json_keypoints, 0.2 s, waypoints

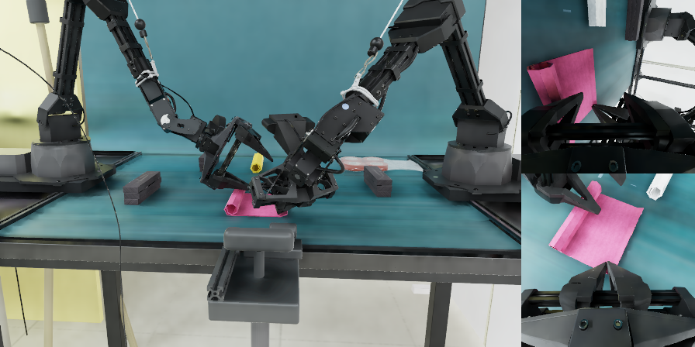R -177 -44 15, 65 31 -69, 44 -90 1, 0. L -95 1 63, 0 -88 -48, 1 -48 88, 66. Camera -936 -62 265, 97 7 -23, 7 -100 0
{"right": {"points": [-255.4, -81.9, 97.6, -181.6, -35.2, 14.7, -172.8, -53.1, 14.8]}, "left": {"points": [-94.9, 106.0, 121.3, -94.4, -19.9, 101.0, -95.3, 21.6, 25.8]}}

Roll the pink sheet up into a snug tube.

{"right": {"points": [-253.4, -81.6, 90.6, -179.6, -36.8, 6.7, -171.0, -54.9, 7.0]}, "left": {"points": [-94.2, 90.7, 118.9, -93.9, -35.0, 96.3, -93.8, 9.2, 20.6]}}
